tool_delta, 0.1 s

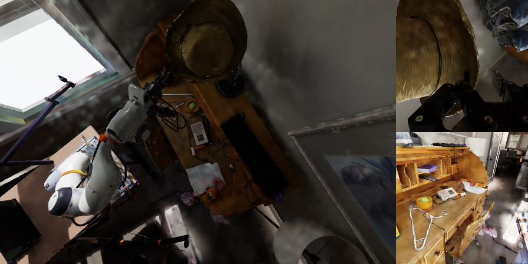R -111 612 353, 52 20 83, -65 72 23, 37. Camera 1302, 0 99 16, 100 0 0

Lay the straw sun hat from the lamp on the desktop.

R501499514500500500500
